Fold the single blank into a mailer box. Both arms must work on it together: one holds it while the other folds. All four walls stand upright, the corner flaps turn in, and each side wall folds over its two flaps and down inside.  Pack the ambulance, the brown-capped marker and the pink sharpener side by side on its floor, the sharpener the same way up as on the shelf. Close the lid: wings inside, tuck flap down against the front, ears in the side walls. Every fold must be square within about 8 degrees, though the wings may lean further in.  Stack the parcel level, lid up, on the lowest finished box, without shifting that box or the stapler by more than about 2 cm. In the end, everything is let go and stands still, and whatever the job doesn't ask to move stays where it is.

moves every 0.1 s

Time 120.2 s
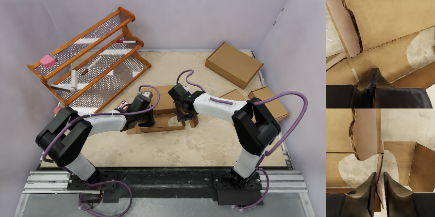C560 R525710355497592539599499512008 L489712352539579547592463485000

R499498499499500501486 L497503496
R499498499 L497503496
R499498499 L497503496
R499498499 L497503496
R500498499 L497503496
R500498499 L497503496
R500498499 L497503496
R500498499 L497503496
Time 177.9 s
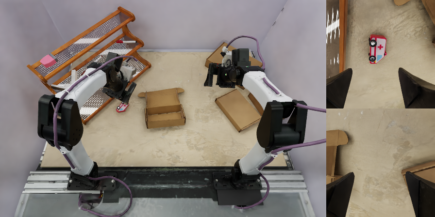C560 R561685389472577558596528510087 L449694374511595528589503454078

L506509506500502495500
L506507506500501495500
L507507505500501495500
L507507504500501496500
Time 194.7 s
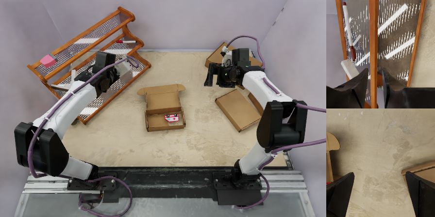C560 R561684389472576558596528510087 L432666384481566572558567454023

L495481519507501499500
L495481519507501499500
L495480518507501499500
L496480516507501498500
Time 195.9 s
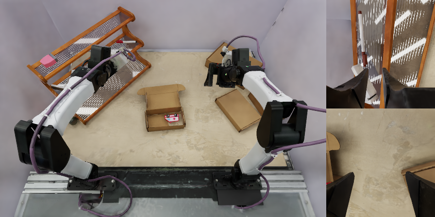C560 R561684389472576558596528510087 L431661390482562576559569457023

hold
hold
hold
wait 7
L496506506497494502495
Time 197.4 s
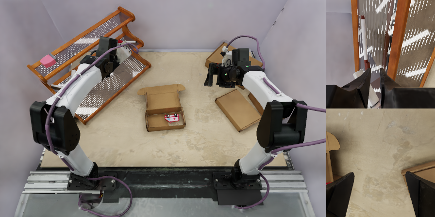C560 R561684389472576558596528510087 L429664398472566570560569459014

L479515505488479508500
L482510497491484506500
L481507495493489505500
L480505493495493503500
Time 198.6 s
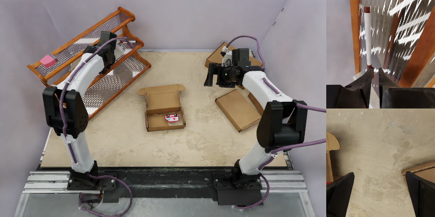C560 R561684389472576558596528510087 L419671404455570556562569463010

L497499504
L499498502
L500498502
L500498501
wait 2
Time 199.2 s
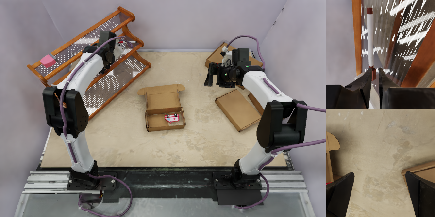C560 R561684389472576558596528510087 L418671405455569556562570464010

L500501501
L500504500
L500506500
L500508500
L500511499
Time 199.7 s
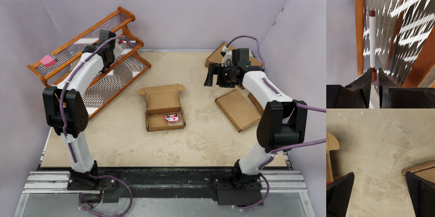C560 R561684389472576558596528510087 L418670406455568557562570465010

L500513497
L499516496
L499518495497500500500
L499516495497500500500
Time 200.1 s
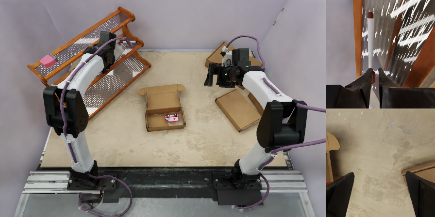C560 R561684389472576558596528510087 L418671406455568558562570465010

L499513496
L499511496
L499511495
L499511495497500501500
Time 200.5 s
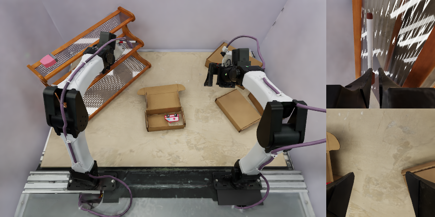C560 R561684389472576558596528510087 L418672406455568558562570465010

L499511495497500501500
L499509495497500501500
L500500500500500500500
hold
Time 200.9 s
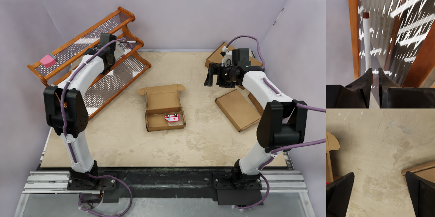C560 R561684389472576558596528510087 L418673406455568558561570464010

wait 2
L497499499499502500500
L493497499499503500500
L491497499498504500500
L489496498498504499500
L490496498498503499500
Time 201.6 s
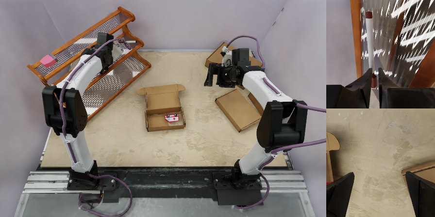C560 R561684389472576558596528510087 L416673407456569558560570462010

L491496499
L492497500
L492497501
L494497500
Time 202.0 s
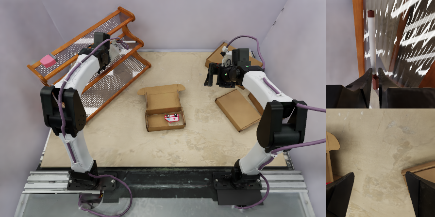C560 R561684389472576558596528510087 L413673407457569558560570461009

L496497500
L499497499
L500497499
L500497499
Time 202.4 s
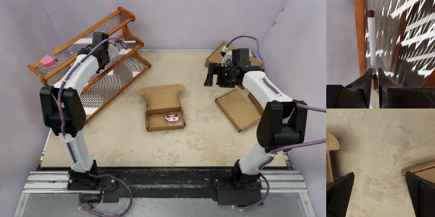C560 R561684389472576558596528510087 L412673408457569558560570461009

L500498499
L500499499
L499500499
L499502499
L499502499
hold
L499502499
hold
L500502498
L501503498
L501503498500500500491
L501503498500500500491
L502504497499500499495
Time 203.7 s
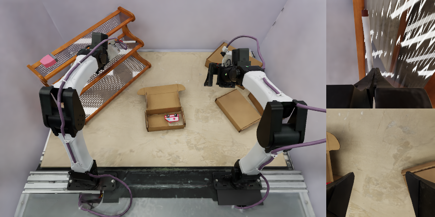C560 R561684389472576558596528510087 L412674408458569558560570460000

L502501498
L502500498
L502500498
L502500498
L502500498
L501500498
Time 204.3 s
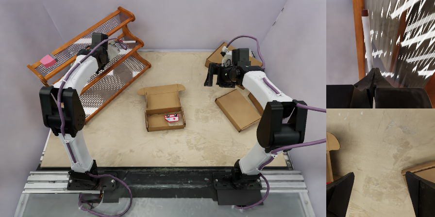C560 R561684389472576558596528510087 L412674408458569558560570461000

hold
hold
hold
hold
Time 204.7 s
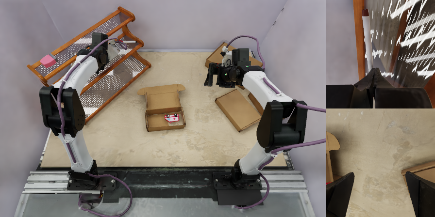C560 R561684389472576558596528510087 L412674408457569558560570461000

hold
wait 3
L502499497
L505497495
L505496495498498503514
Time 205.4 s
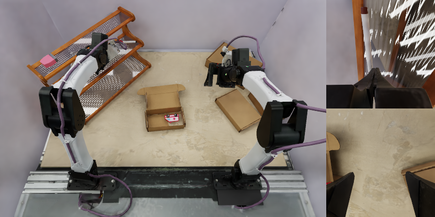C560 R561684389472576558596528510087 L412674407457570557561569461000

L504496496496496504507
L503495499494493507508
L502498501491491508500
L499497505492488511507
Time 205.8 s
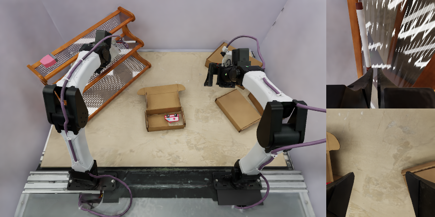C560 R561684389472576558596528510087 L413673405453573549561567459008

L497496504492487512506
L493495502494490510500
L492496502496494508500
L490496502498497506500
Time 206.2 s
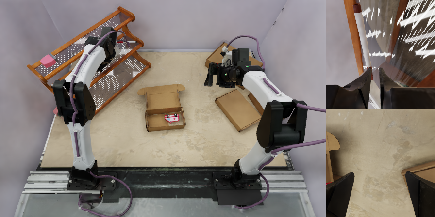C560 R561684389472576558596528510087 L413674405445574539561567458012

L489496507500498504500
L488496512502498503500
L489497514502499502500
L490497513502499502500
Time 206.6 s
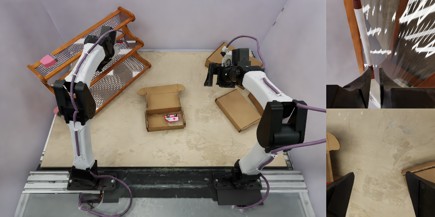C560 R561684389472576558596528510087 L411673405444575537561567458012

L493497512502500502500
L496499512502501502500
L498500512
L498501512502501501500
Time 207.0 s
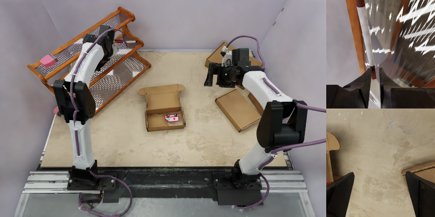C560 R561684389472576558596528510087 L411673405444575536562566457012

L497501512502501500500
L497501512
L497500512
L497499512503501501500
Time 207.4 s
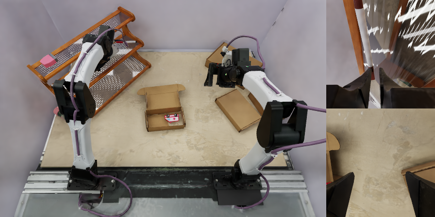C560 R561684389472576558596528510087 L411674405445576535563565457012

L497499512503501502500
L497499512503501502500
L497499511503501502500
L498499510
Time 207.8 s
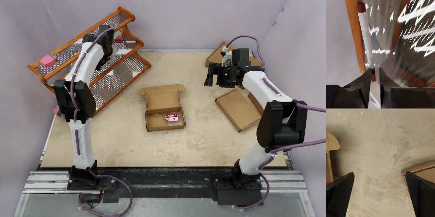C560 R561684389472576558596528510087 L410674406445576536562566457012

L499499508
L499499506
L499499503
hold
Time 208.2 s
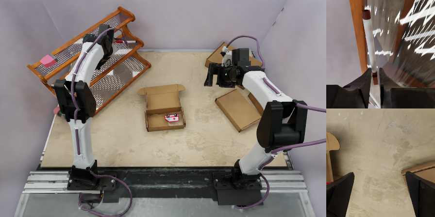C560 R561684389472576558596528510087 L410674408445574538561567458012

hold
hold
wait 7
L499500499
L498500499
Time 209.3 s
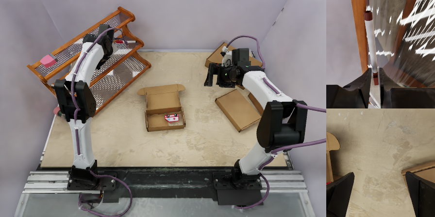C560 R561684389472576558596528510087 L410673408445574538561567459012

L498500500
L497501500
L498500501
hold
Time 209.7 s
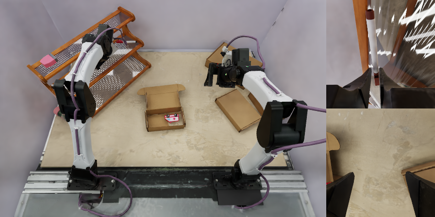C560 R561684389472576558596528510087 L409673408444574538561567459012

L500501501
L500501501
L500502501
L500503501
L500503501
L500503501
L501503501
L500503501
L500503501
L501502501
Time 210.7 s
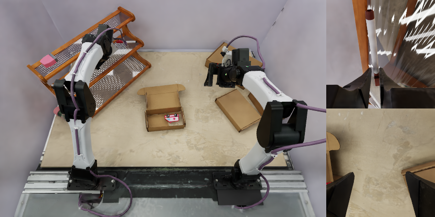C560 R561684389472576558596528510087 L409674408444574538561567458012

L501502500
hold
hold
L501502500
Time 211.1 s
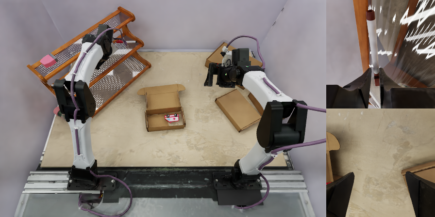C560 R561684389472576558596528510087 L409674408444574538561568459012

L501502500
L501502499
L501502500
L501502500
L501502499
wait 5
L501502499
L501502499
L501502499
hold
L501502499499500499496
L501502499
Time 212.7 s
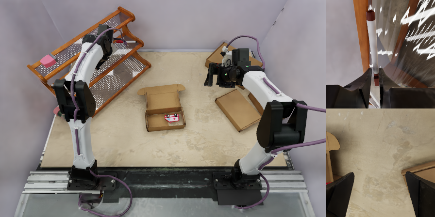C560 R561684389472576558596528510087 L409674409444573538561568459010

L500501499499500499489
L500501499499500499492
L500501499499500499493
L500501499499500500493
L500500499499500500493
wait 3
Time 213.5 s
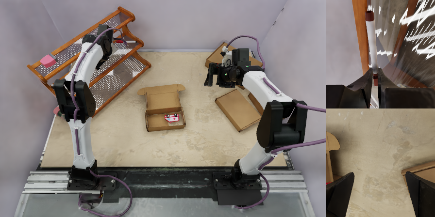C560 R561684389472576558596528510087 L409674409444574538561568458008

hold
hold
hold
L502498497501500502493
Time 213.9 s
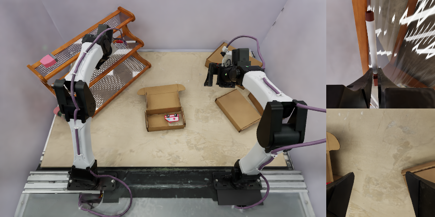C560 R561684389472576558596528510087 L409674409444574538561567458008

L505496495502500504493
L510494491503500505493
L512492487503499506493
L518489482503499505493
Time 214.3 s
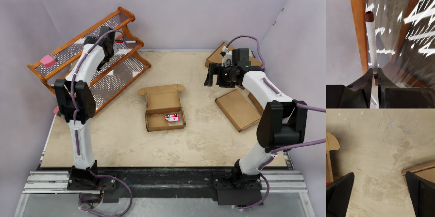C560 R561684389472576558596528510087 L409674407441571538558571460008

L523486480504500505493
L528483477504500503493
L531480474504500501493
L535477472504500499493
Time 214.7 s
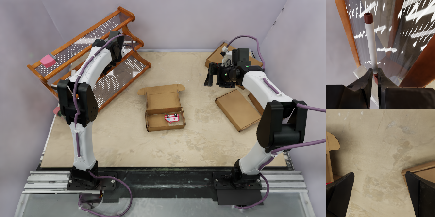C560 R561684389472576558596528510087 L417674402439570538556571458008

L535473468503499497493
L525473474504499498493
L525470473505498497493
L526467473506498496493
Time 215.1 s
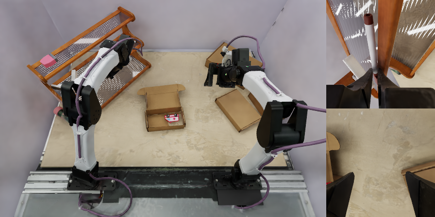C560 R561684389472576558596528510087 L426673394441573534557568454008

L522468478506498496493
L529469476506500495493
L531470475506500494493
L535474472502505491493
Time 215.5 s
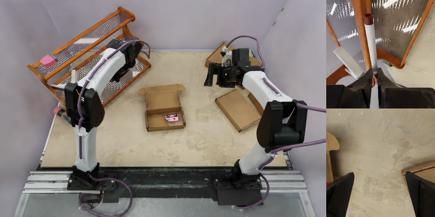C560 R561684389472576558596528510087 L435672387444577531560564451008

L540476472500510488493
L542480473498514485493
L541485474497515483493
L528487480498512488493
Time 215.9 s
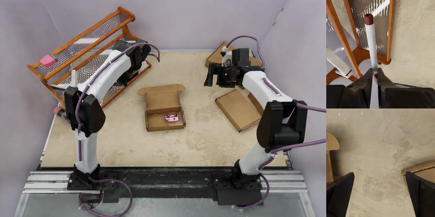C560 R561684389472576558596528510087 L447671379458585531562552441008

L529493481496513488493
L532495481495515488493
L526493484498513490493
L531492482498515488493
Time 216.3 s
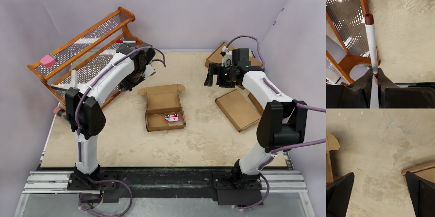C560 R561684389472576558596528510087 L455675374470592525560539430008

L534491481497516487494
L528489487500513489494
L533491486499515487494
L536494484498517486493
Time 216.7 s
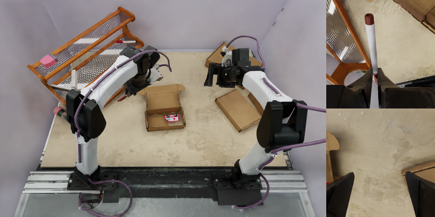C560 R561684389472576558596528510087 L462676369480596521556529422008

L529491488500514488493
L534492487499515486494
L538492486499516484493
L531491490501514486493
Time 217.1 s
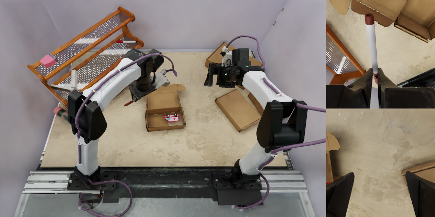C560 R561684389472576558596528510087 L471679363492599512548514414008

L536493487499515485493
L539494486498517483494
L533491490500514485494
L537494487499516484493
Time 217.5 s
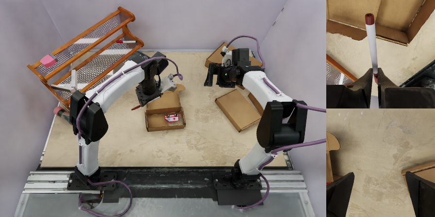C560 R561684389472576558596528510087 L480681358504600504540502408008

L540497485498517483493
L534496489499514486494
L538498486498516484494
L542500485496517483494
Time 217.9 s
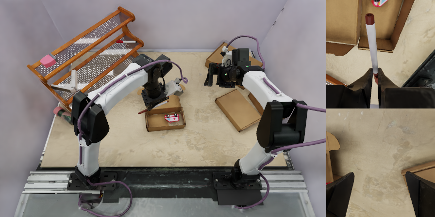C560 R561684389472576558596528510087 L488682353515599496529492405008

L535500489498514485494
L537505488496516485494
L536507489496516484494
L532506491497515486494
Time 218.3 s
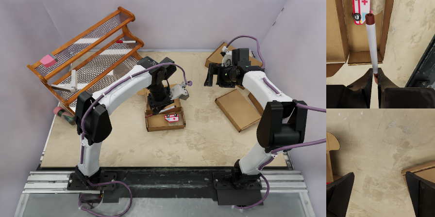C560 R561684389472576558596528510087 L494684349523596488519483403008

L527510493498512490494
L521511495499509493494
L517513497500507495494
L515512499501506496494
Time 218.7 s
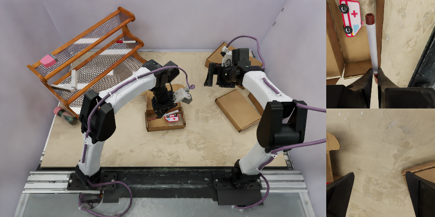C560 R561684389472576558596528510087 L499688346526594480512476404008

L513510499502505497494
L513508500502505497494
L513507499502505497494
L512507500502505497494
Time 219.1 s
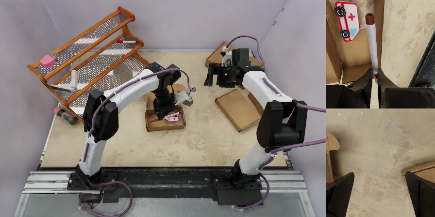C560 R561684389472576558596528510087 L500692346524594477511474404008

L512506500503504497494
L512503501503504496494
L511500501504504496494
L510499501504504496494
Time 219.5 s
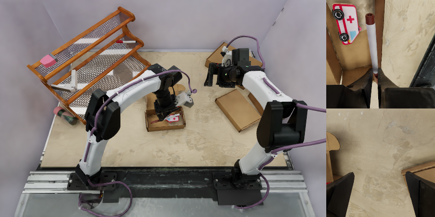C560 R561684389472576558596528510087 L500694346523594477511474404008

L509498501504504496494
L509498501504504496494
L509498501503504496494
L508498501503503496494
L505497501502502497494
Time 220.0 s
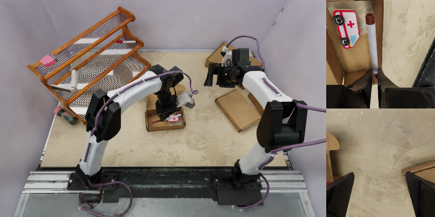C560 R561684389472576558596528510087 L502694346524594478508475403008

L503497501502501498494
L501495501
L501495500
L500495500
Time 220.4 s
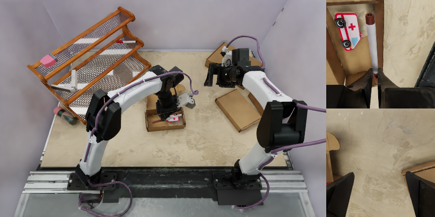C560 R561684389472576558596528510087 L503695346525594478507476403008

L500495499
L500495499
L500496500
L499496500
L499497500
hold
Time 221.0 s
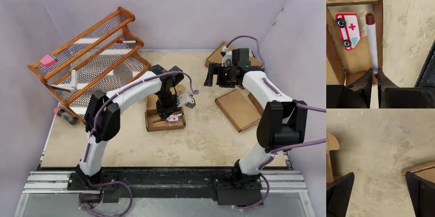C560 R561684389472576558596528510087 L503693346526594479507477403008

hold
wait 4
L498511499497501504494
L496520498494502507494
L495529497492503510494
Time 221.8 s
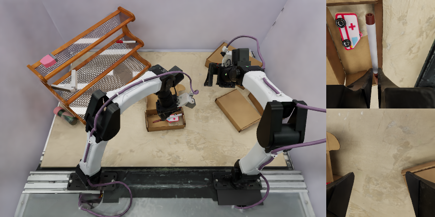C560 R561684389472576558596528510087 L503694346525594478507476403008

L495538497490504513494
L496539496491503513494
L496534495492503513494
L497529495494502512494
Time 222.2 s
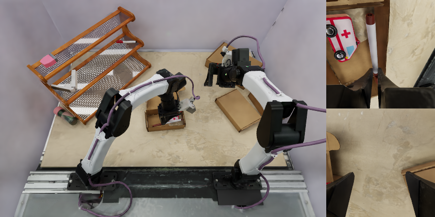C560 R561684389472576558596528510087 L503704345516594469507468406008

L497526497495502511494
L496524498497501510494
L494523498497500510494
L494517499498500509494
